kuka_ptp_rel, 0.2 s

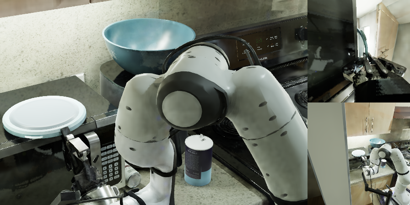R joints 44 32 -3 -137 -148 58 -95, 550 291 292, 75 8 65, -65 -6 76, 13. Camera -458 638 904, 76 -46 -45, -52 -85 0

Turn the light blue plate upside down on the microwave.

PTP_REL {A1 1.26, A2 0.18, A3 -1.13, A4 0.08, A5 0.75, A6 0.16, A7 0.55}
GRIP(0.0)
